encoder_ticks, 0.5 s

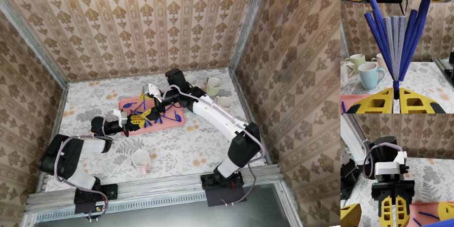R joints 32 87 82 -27 -54 -30, 261 34 320, -4 95 -32, 100 6 5, 75. L joints -24 91 26 78 63 -10, 256 50 217, 10 -99 10, -99 -11 -1, 3. Camera -192 -49 961, 54 -4 -84, -10 -100 -2
2412,3041,2976,1746,1438,1704,75,1778,3082,2347,2930,2765,1934,3

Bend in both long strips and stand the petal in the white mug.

2404,3044,2988,1676,1408,1685,74,1778,3082,2347,2930,2765,1934,0
